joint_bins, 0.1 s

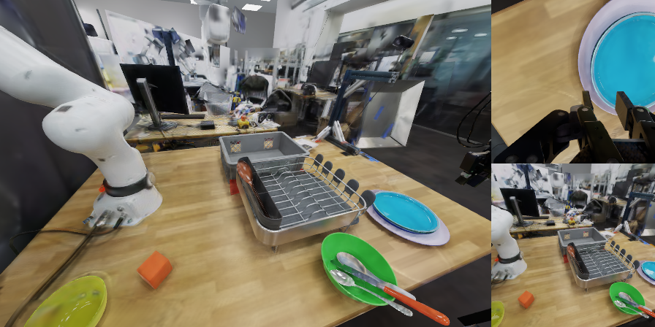R joints -23 13 -6 -137 18 147 -23, 433 -229 174, 4 13 -99, 38 91 14, 30. Camera 272 552 469, 80 -25 -55, -28 -96 2

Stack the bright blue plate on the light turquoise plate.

done
